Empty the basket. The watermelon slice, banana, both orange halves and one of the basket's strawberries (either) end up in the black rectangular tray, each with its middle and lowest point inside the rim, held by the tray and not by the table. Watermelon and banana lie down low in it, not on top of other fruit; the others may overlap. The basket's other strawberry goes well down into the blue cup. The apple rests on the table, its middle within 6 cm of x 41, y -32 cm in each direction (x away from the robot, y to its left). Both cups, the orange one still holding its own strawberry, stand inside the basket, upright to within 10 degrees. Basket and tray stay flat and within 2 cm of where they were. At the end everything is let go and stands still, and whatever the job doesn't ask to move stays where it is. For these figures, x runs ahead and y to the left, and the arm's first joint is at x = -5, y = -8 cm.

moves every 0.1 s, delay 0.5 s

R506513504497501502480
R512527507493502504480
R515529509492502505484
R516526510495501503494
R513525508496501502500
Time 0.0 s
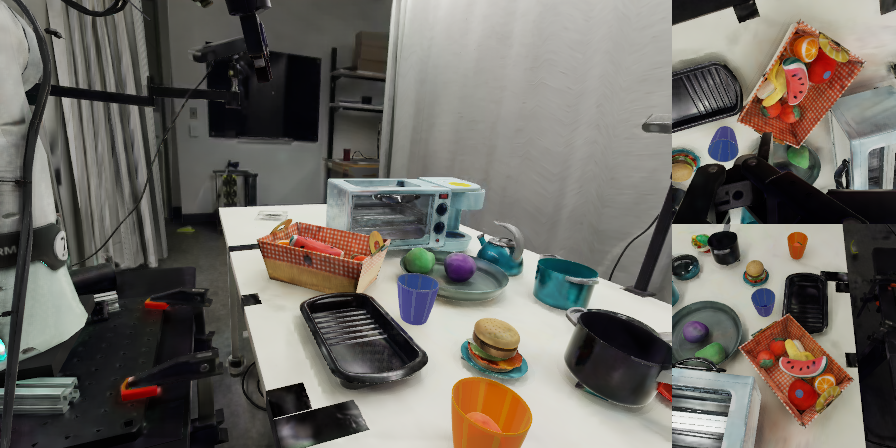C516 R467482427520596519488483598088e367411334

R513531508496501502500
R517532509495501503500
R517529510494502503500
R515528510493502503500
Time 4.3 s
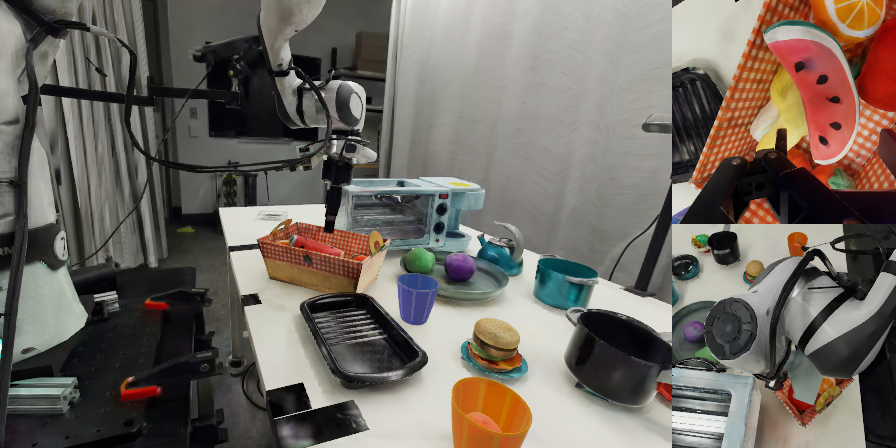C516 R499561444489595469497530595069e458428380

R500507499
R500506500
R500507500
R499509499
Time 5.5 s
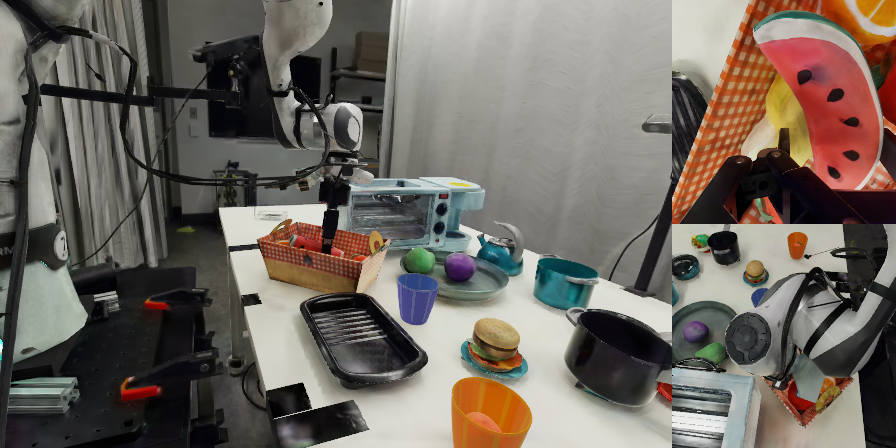C516 R498572441489595469496530595060e461432381

hold
hold
hold
R502488499
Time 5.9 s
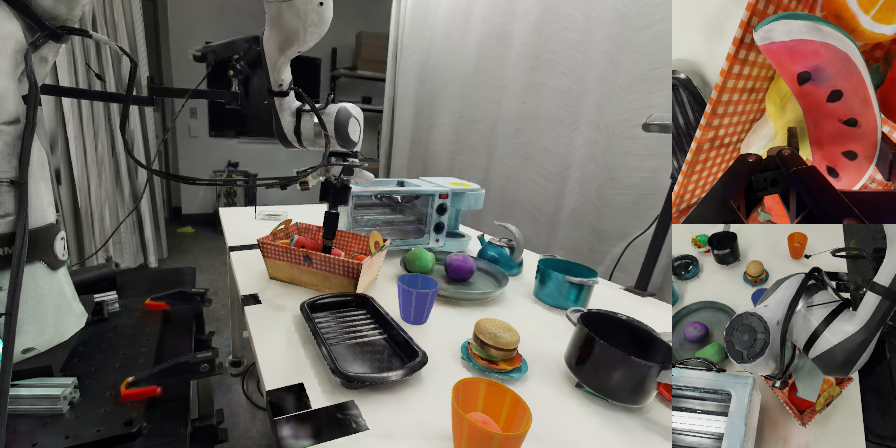C516 R498572441489595470496530595054e461432381

R503476498
R504458497
R503450497
R502461497
R500476497
R499494499
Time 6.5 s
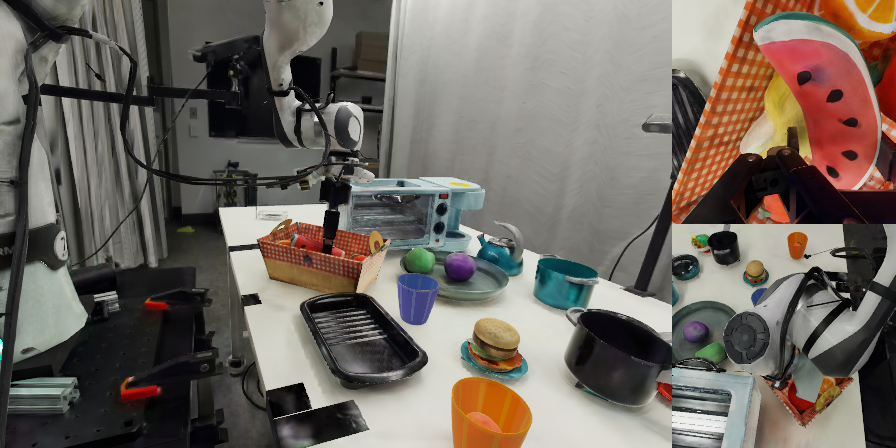C516 R499570441489595470496530595054e460431381

R499498499
R499498500
R498498500
R498499500
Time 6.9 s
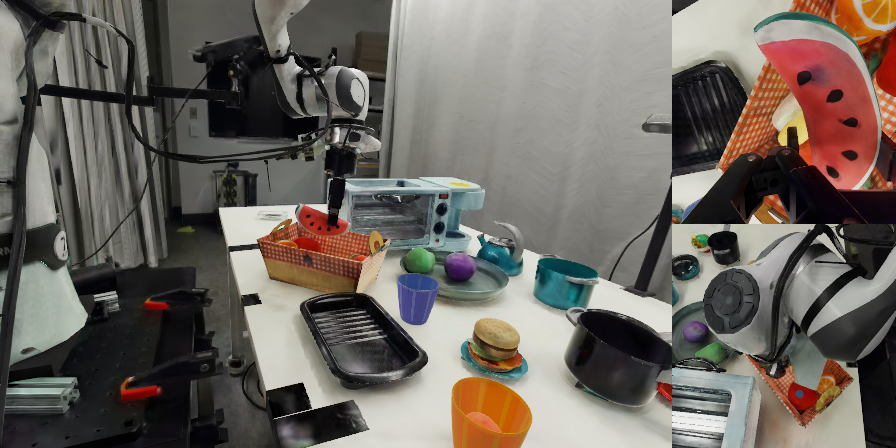C516 R501553440489595470496530595054e454423377

R498499500
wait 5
R501498492502504498490
R501496484504509495490
R503495471506512493490
R503497467507513493490
R506500466507513494490
R508501467506512495490
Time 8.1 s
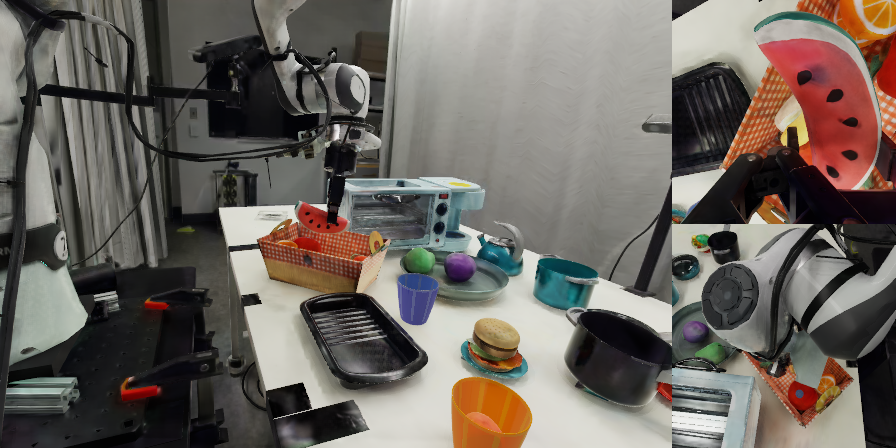C516 R501552440489595470497530595054e453421375

R510502467506511495490
R511503468506511495490
R511504468506511495490
R511507470506511495490
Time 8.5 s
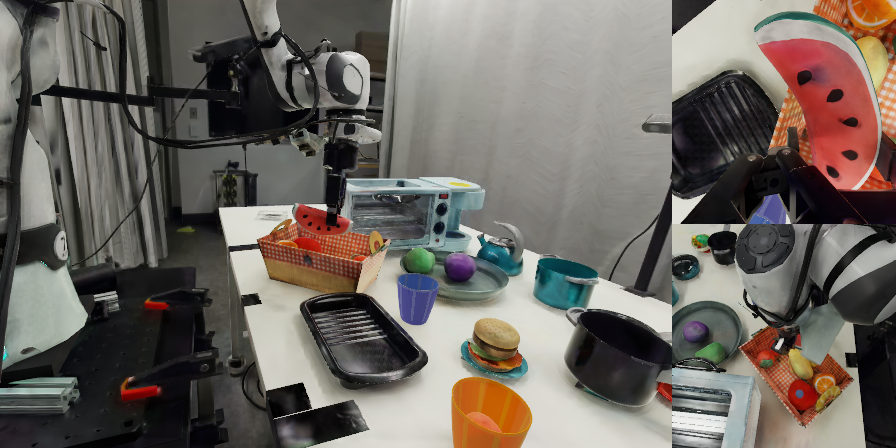C516 R502550429493598479516522596054e446414369

R512508471507512494490
R512512471507513494490
R513514472507514494490
R513519477508514495490
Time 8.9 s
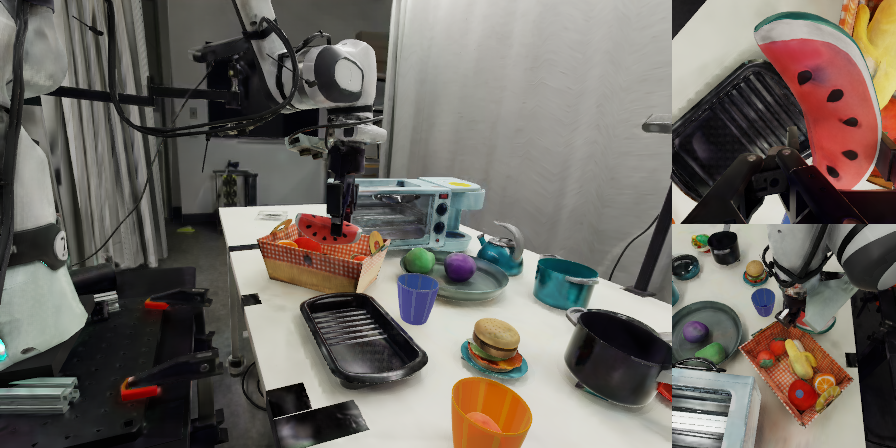C516 R506551415497599488534512593054e441409362

R513523479510514496490
R513529483510514497490
R513529486509513497490
R507518495505508498490
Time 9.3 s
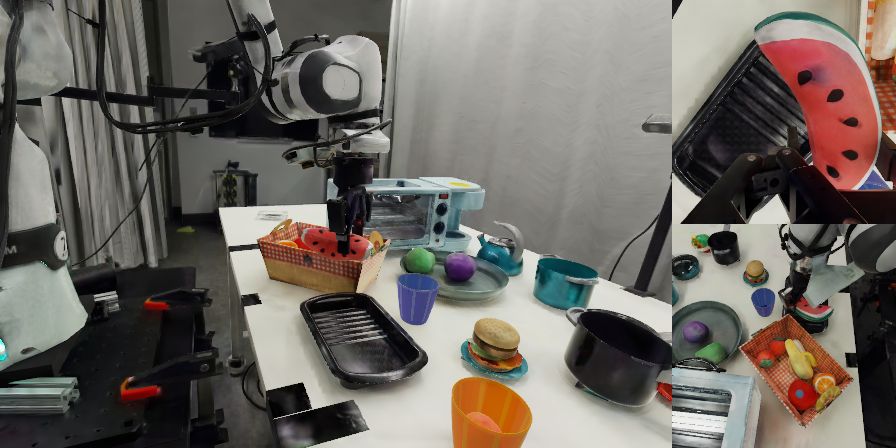C516 R511555402504600497551500586054e440408358

R504516498503504499490
R503516499
R504521498502502499490
R504519498
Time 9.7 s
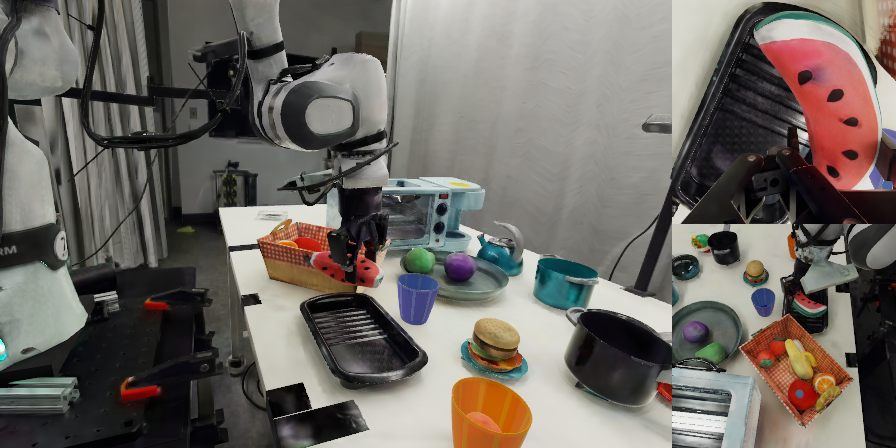C516 R516564393510599509568487572054e446411355

R503512499501501499490
R503509500
R503509501
R502509500
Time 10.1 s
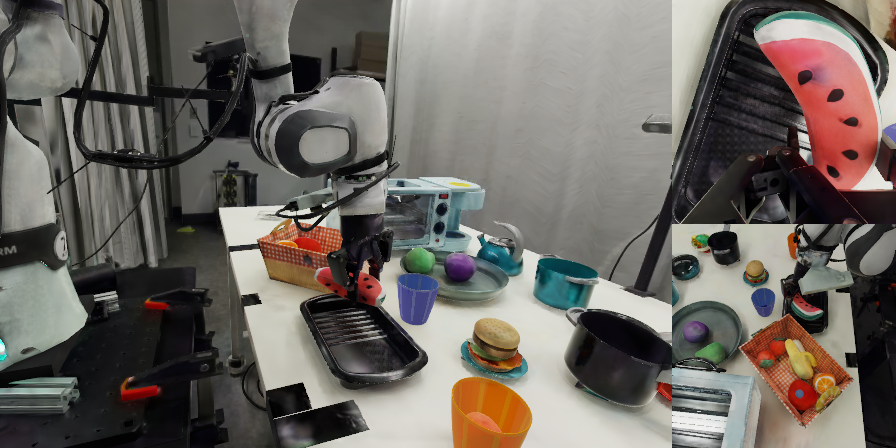C516 R517571391512599512572483567054e453416354

R501509500
R501509501
R501508501
R501506501500501500518
